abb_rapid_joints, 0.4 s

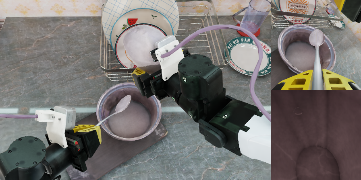R joints 40 80 50 11 12 -2, 357 -40 232, 83 45 -32, 50 -86 10, 79. L joints -46 39 20 -2 -9 -32, 208 101 180, 72 -59 -36, -42 -78 46, 9. Camera -9 5 707, 52 0 -85, 0 -100 0
T_ROB_R: MoveAbsJ [40.5,80.4,50.3,11.1,12.1,-1.8], vmax, fine, tool0;
T_ROB_R: g_MoveTo 79.1;
T_ROB_L: MoveAbsJ [-46.0,39.1,20.3,-1.9,-9.0,-32.0], vmax, fine, tool0;
T_ROB_L: g_MoveTo 9.1;

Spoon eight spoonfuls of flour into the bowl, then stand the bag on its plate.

T_ROB_R: MoveAbsJ [36.1,79.4,49.4,11.8,7.9,-3.0], vmax, fine, tool0;
T_ROB_R: g_MoveTo 38.6;
T_ROB_L: MoveAbsJ [-44.9,38.8,19.9,-1.6,-7.1,-95.2], vmax, fine, tool0;
T_ROB_L: g_MoveTo 0.0;
